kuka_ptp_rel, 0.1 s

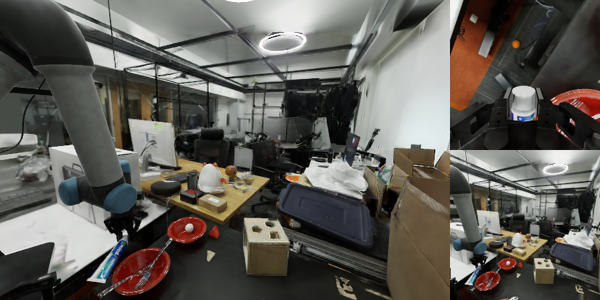R joints -156 -54 134 -169 -90 -26, 331 293 94, 0 0 -100, 77 -64 0, 29. Camera 237 -381 556, 65 73 -19, 75 -66 2

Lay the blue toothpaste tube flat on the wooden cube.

PTP_REL {A1 -0.95, A2 -0.79, A3 -0.39, A4 1.15, A5 0.04, A6 -2.17}
GRIP(0.3)
